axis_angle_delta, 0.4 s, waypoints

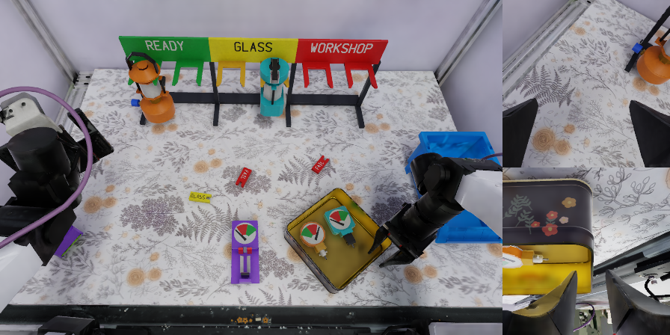R 179 -265 65, -16 19 -97, -79 -61 2, 29. L 351 362 207, 84 45 -30, 50 -85 14, 95. Camera 14 7 708, 50 0 -87, 1 -100 1

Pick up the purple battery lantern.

right position: -0.2 0.2 1.4; rotation: 0.89 0.44 -0.12 1.0; gripper: 3.0
left position: -7.0 2.9 0.0; rotation: 0.01 0.38 0.93 16.4; gripper: 9.8
